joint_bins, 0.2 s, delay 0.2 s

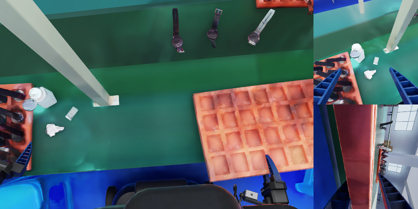R joints 38 -62 52 -96 109 68 -26, 128 -386 77, 94 -2 -35, 35 1 94, 44. L joints 31 24 57 -124 -87 -76 -36, 251 418 240, 77 -30 -56, -37 -93 -2, 102. Camera 182 -4 1040, 18 -1 -98, -8 -100 0

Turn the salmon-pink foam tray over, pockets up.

124 133 130 137 130 128 132 123 128 128 128 128 128 128 128 255
